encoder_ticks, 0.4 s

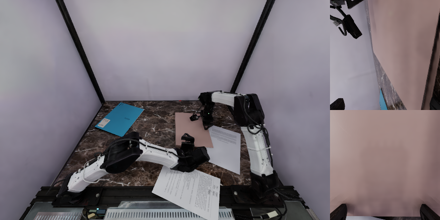R joints 19 135 110 -65 2 -72, 439 -282 21, 0 -3 -100, 100 -4 0, 86. L joints -79 145 106 -10 -66 47, 261 -113 59, 94 -7 -33, -32 10 -94, 96. Camera -165 3 675, 76 0 -65, 0 -100 -1
2259,3585,3298,1314,2073,1232,86,1148,3698,3251,1940,1293,2587,96

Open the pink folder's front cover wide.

2253,3612,3278,1312,2060,1218,86,1165,3702,3255,1966,1305,2624,96
